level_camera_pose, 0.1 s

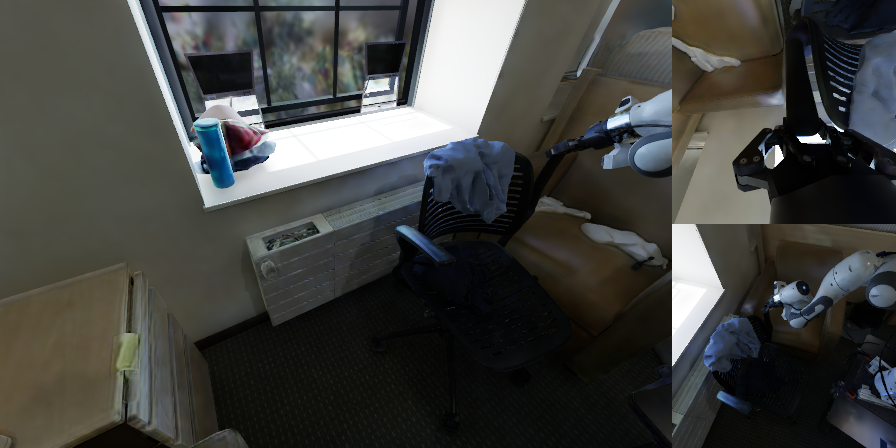R 733 392 822, -19 73 65, -96 0 -27, 53. Camera 488, 1 65 76, 100 -1 0
R683598456481573565404500473053

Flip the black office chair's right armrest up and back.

R683602457482573566404500474015
